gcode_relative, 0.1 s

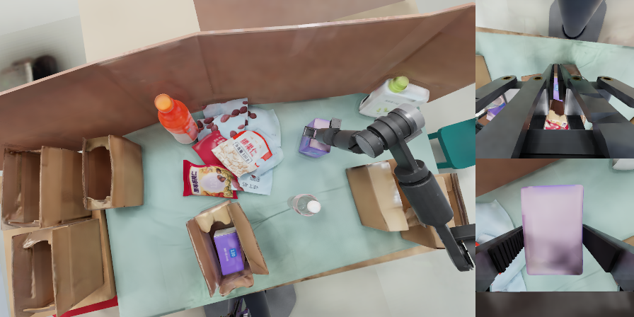R 612 -401 100, 23 -13 -97, -51 -86 0, 73. L 237 -21 225, 1 -19 -98, -7 98 -19, 5. Camera 526 -94 868, 11 -4 -99, -27 -96 0

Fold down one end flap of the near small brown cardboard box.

T1 G91 G1 X0.0 Y0.0 Z0.0 A0.0 B0.0 C0.0 S73.6
T2 G91 G1 X-3.7 Y0.2 Z-1.5 A-0.4 B-0.1 C0.2 S0.0
